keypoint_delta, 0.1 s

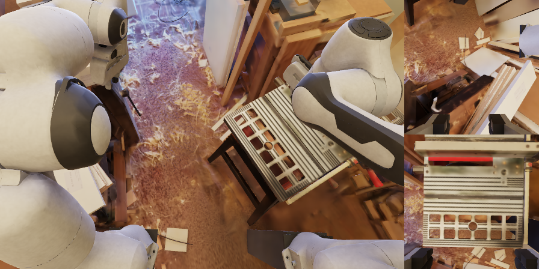R 288 586 318, 1 100 -1, 52 -1 -86, 77. L -304 663 454, -22 85 -48, -12 -52 -85, 36. Camera 852, 0 93 37, 100 0 0

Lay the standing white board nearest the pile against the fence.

R500500500498500504502500496 L464510530527529524505511542
